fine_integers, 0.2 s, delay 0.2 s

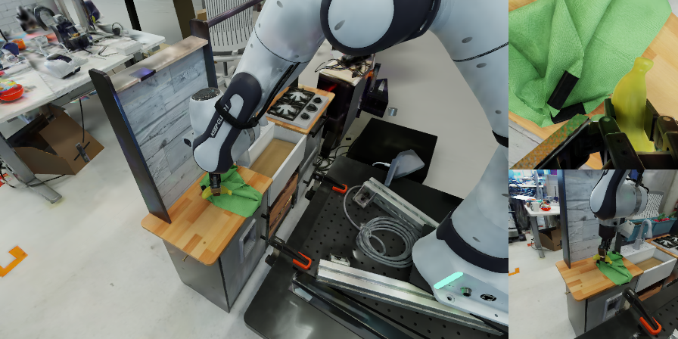R 620 40 88, 2 1 -100, -66 75 -1, 26. Camera 201 458 762, 39 -59 -71, -84 -55 0
61983,4045,8759,-11006,29195,31,2571

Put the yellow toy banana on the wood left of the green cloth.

62184,8940,8347,-9759,29871,7,16
